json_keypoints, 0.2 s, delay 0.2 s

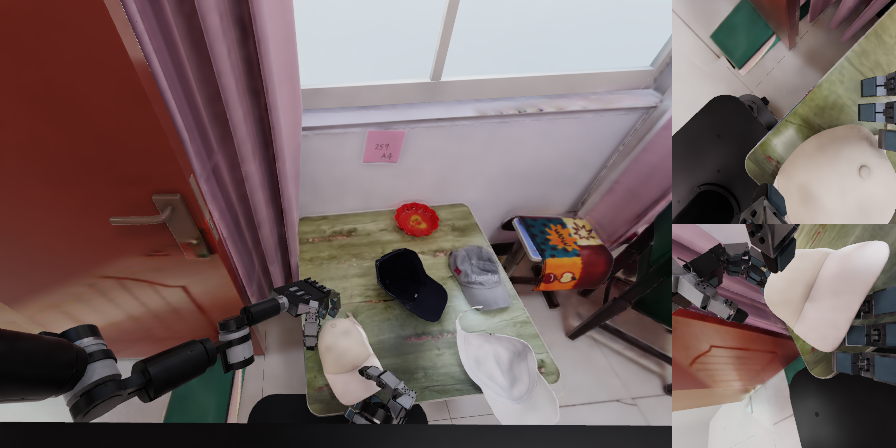R 289 -63 153, 68 72 -14, 42 -21 88, 75, tips -112 -54 138, -132 -140 137, -108 -159 124, -79 -174 128. L 425 76 143, -57 14 -81, 82 3 -58, 114, tips -111 41 144, -166 176 109, -136 197 129, -110 216 121. Base. Camera 43 -2 1077, 66 1 -75, 1 -100 0
{"right": {"points": [207.8, -149.4, 170.2, 269.6, -52.9, 111.1, 308.8, -73.1, 194.7], "thumb": [-111.6, -53.6, 138.3], "index": [-131.8, -139.8, 136.5], "middle": [-108.1, -158.9, 124.4], "ring": [-79.1, -174.1, 127.8]}, "left": {"points": [494.3, 59.5, 239.6, 480.0, 78.0, 104.1, 370.6, 74.2, 181.4], "thumb": [-111.1, 41.3, 144.2], "index": [-165.5, 176.2, 109.5], "middle": [-136.2, 197.1, 129.2], "ring": [-109.8, 216.2, 121.1]}, "base": [0.0, 0.0, 0.000]}

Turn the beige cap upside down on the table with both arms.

{"right": {"points": [211.7, -156.5, 170.5, 266.0, -55.8, 111.2, 306.4, -72.5, 194.6], "thumb": [-111.6, -53.4, 138.3], "index": [-131.9, -139.9, 136.6], "middle": [-107.2, -158.6, 129.2]}, "left": {"points": [495.1, 60.8, 238.0, 480.2, 79.5, 102.7, 371.1, 75.5, 180.4], "thumb": [-110.9, 41.1, 144.3], "index": [-164.7, 175.5, 110.8], "middle": [-136.1, 197.0, 129.3], "ring": [-109.4, 215.7, 121.4]}}
